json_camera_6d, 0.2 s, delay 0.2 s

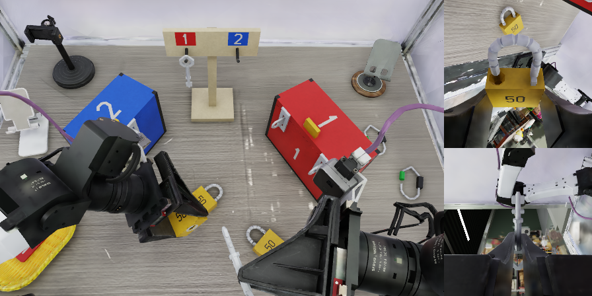R 32 123 331, -97 -20 11, -1 49 87, 7. L -57 115 540, 62 21 76, 68 -62 -39, 54. Camera 720, 2 -48 -88
{"right": {"position": [0.032, 0.123, 0.331], "rotation": [0.229, -0.849, 0.476, -0.005, 0.488, 0.873], "gripper": 0.007}, "left": {"position": [-0.057, 0.115, 0.540], "rotation": [-0.386, -0.756, 0.528, 0.685, -0.619, -0.386], "gripper": 0.054}}

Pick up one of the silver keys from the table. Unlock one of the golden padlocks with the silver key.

{"right": {"position": [0.033, 0.122, 0.328], "rotation": [0.227, -0.851, 0.474, -0.014, 0.484, 0.875], "gripper": 0.000}, "left": {"position": [-0.077, 0.159, 0.597], "rotation": [-0.430, -0.740, 0.517, 0.850, -0.525, -0.044], "gripper": 0.013}}
